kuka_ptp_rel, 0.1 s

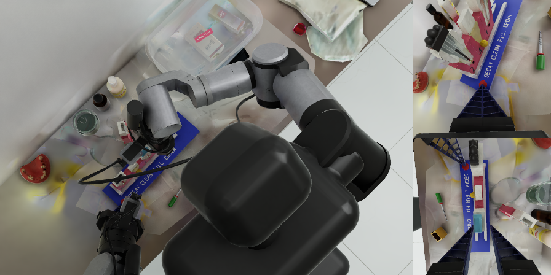R joints -55 -26 54 -95 -55 86 -116, 332 6 87, 0 26 -97, 100 6 1, 39. L joints -14 69 -66 -120 -12 28 57, 273 170 28, 51 -44 -74, -84 -45 -31, 0. Camera 55 67 1439, 14 -13 -98, -69 -72 0

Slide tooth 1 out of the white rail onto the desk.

R: PTP_REL {A1 0.10, A2 0.44, A3 0.25, A4 1.06, A5 0.17, A6 -0.78, A7 -0.87}
R: GRIP(39.2)
